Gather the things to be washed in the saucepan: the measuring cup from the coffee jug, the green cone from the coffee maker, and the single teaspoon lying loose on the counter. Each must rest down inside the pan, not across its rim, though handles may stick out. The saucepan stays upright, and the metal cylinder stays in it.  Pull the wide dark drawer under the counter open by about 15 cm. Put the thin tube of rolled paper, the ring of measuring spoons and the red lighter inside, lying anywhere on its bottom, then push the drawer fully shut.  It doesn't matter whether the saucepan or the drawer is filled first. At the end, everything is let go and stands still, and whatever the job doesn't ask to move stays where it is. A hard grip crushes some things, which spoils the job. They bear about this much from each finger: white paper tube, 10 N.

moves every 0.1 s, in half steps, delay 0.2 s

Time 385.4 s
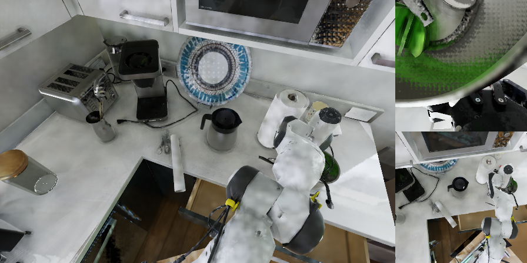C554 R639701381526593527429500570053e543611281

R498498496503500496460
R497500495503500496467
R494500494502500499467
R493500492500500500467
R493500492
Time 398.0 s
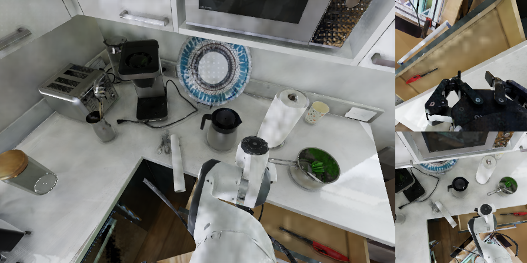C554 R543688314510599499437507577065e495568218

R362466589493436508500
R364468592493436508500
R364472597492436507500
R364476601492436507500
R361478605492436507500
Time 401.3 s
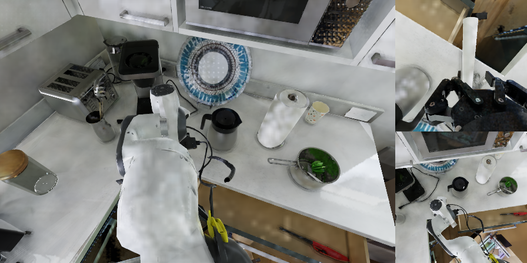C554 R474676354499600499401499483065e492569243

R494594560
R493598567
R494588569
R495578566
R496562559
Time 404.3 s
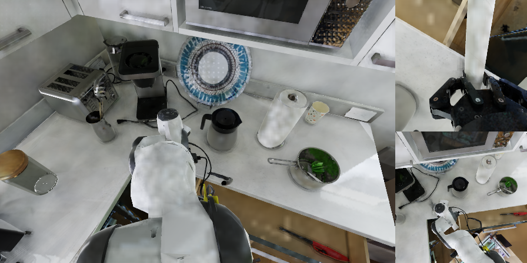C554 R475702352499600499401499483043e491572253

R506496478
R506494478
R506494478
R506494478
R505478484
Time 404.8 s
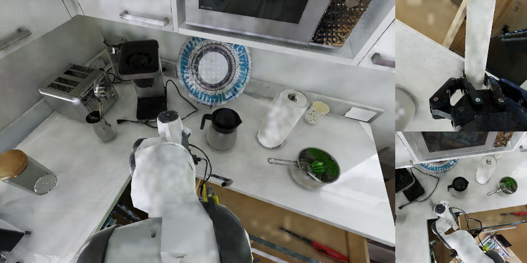C554 R475703351499600499401499483043e491572253

R502462492
R500458513
R497462529
R495470537
R494476547
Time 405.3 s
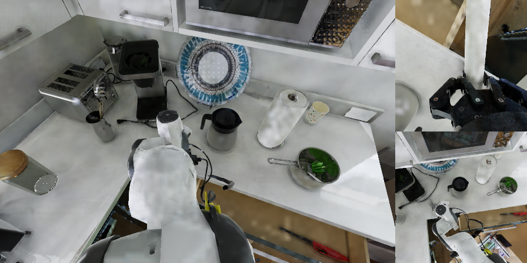C554 R475700350499600501401499483043e491571250

R495486537495500498500
R496498527493500499500
R498506517492500498500
R499506512492500498500
R499506510492500498500
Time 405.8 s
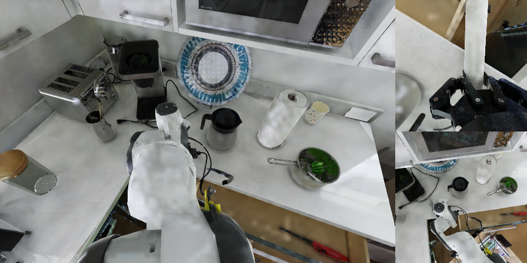C554 R475694356499600503401499483043e491571250

R500504509493500499500
R499504510
R499504507
R500502504
hold
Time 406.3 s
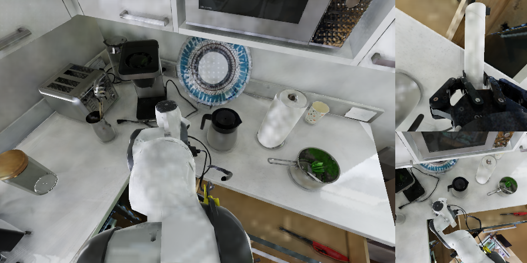C554 R475695357499600501401499483043e491572253

hold
R500498496
R500498496
R500498496
R500498496
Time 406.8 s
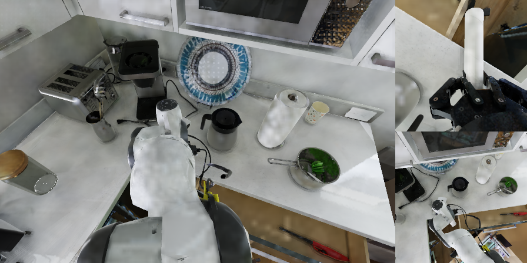C554 R475695357499600500401499483043e491572254

R500498496
R498498496
R498498496
R498506501
R497512506
R495520512
R495528516
R494530526
R492530536
R491526546
R491522550
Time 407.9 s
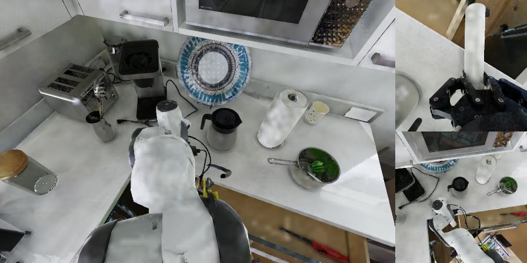C554 R475697357499600498401499483043e490573255

R489520551
R490518553
R490516544
R491514534
R494512526502500499510
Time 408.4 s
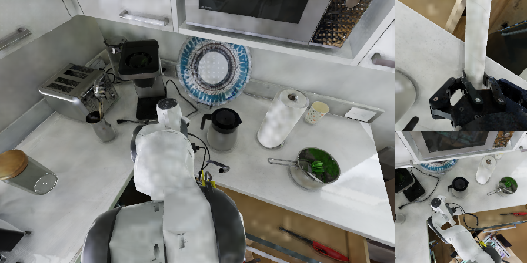C554 R474699362499600498401499483043e490575260

R495510521502500499510
R493504533502500499507
R491500546
R489496556
R490494558
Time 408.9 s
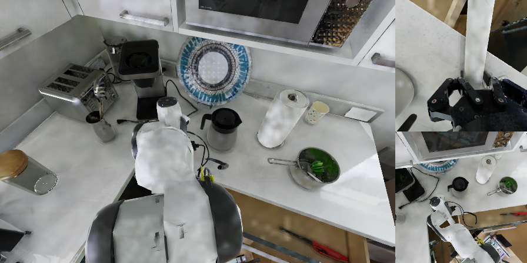C554 R473700365499600499401499483053e490576263

R492496541
R497498524
R499502510
hold
hold
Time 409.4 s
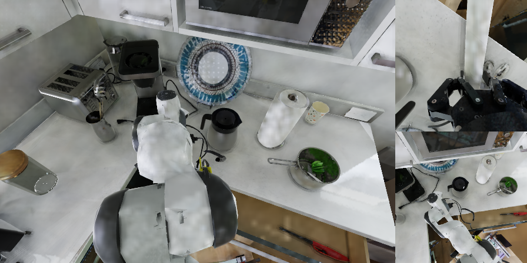C554 R472699374498600501401499483053e489579268

hold
hold
hold
hold
hold
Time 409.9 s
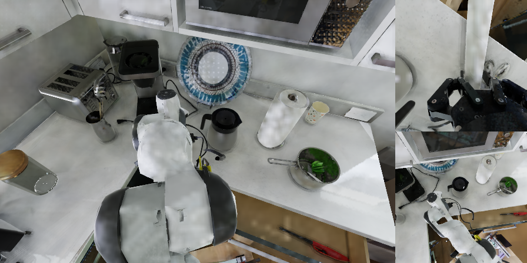C554 R472699374499600500401499483053e489579269

hold
hold
hold
R500500500502500499491
R500500500502500499491
R500500500502500499494
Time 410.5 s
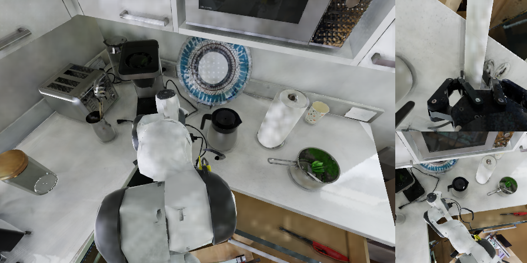C554 R472699374500600499401499483051e489579269

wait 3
R504500486
R508500473
R509500459
R512498446
R514494438
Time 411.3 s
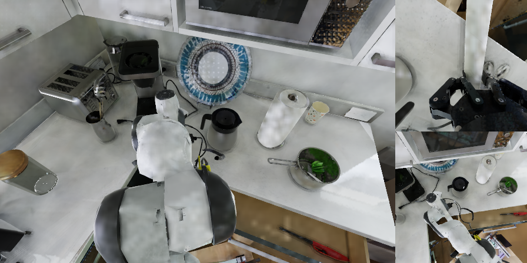C554 R472700373500600499401500483044e489579268

R514490433
R515490431
R515490431
R514492433
R513494436
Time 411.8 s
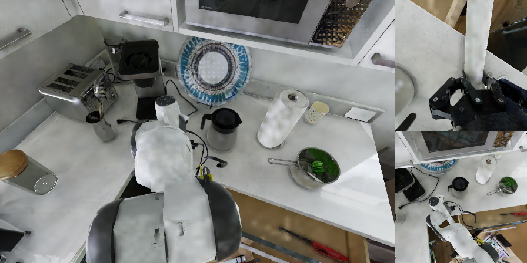C554 R473700364501600498401500483044e489576263

R511498449
R509502461
R507506471
R506510478
R505514479
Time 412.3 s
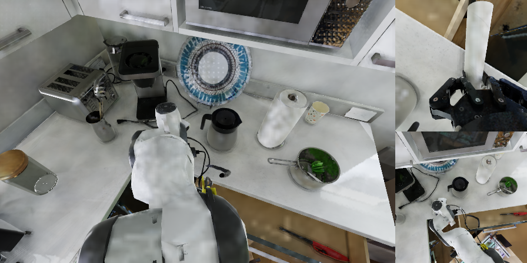C554 R475700357501600498401500483044e490573257

R506514481
R505510484
R505508484
R505508484
R505508484
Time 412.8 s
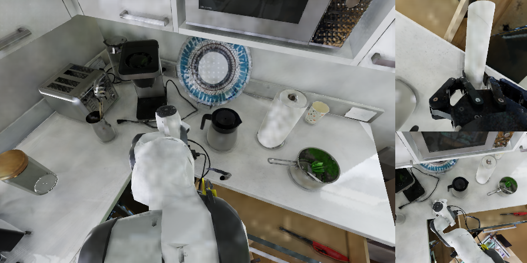C554 R475701355501600499401500483044e490573256

R505506484
R505506484
R505488488
R503470494
R499458512
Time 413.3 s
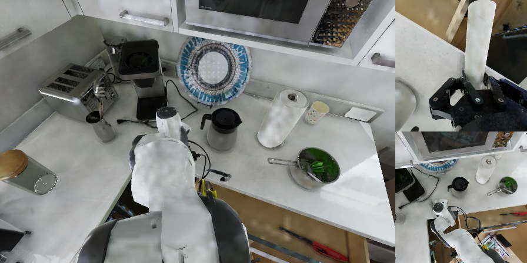C554 R475702354500600500401500483044e490573255

R496450527
R495458523
R495468521
R496480514
R497486511
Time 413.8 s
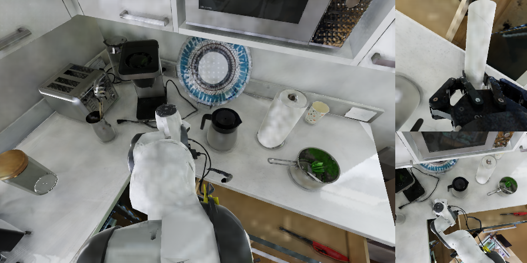C554 R475697356500600502401501484044e491572253

R498486508
R498486508
R496488509
R498494508
R497500506
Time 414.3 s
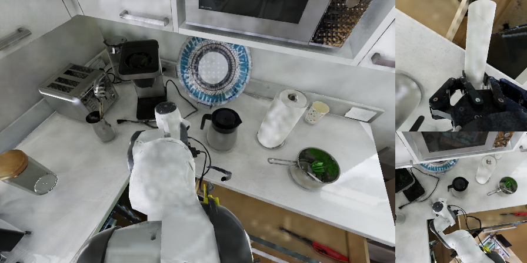C554 R475696356500600501401501484044e491572253

R497504504
R498506501
R498506501
hold
hold
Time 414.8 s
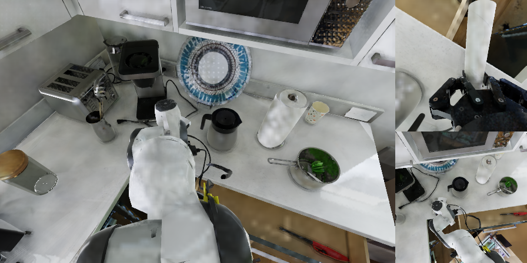C554 R475695357501600500401501484044e491572253

hold
hold
hold
R501476497501502502500
R503454496501504502500
